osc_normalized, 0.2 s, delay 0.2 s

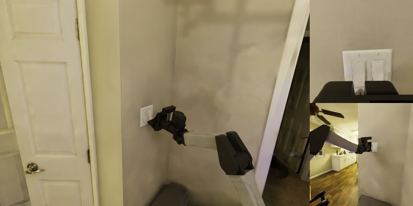R 659 25 300, 94 28 18, 29 -96 -3, 0. Camera -40 478 634, 79 -56 -25, -57 -82 3

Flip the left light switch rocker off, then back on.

[0.027, 0.008, -0.006, 0.000, 0.000, 0.000, 1.00]
